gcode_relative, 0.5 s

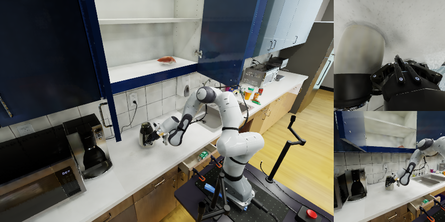R 615 229 102, 45 54 -71, -77 64 0, 13. Camera -247 695 994, 67 -54 -52, -63 -78 0

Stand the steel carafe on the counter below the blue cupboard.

G91 G1 X-0.1 Y0.0 Z-2.5 A0.0 B0.0 C0.0 S0.3
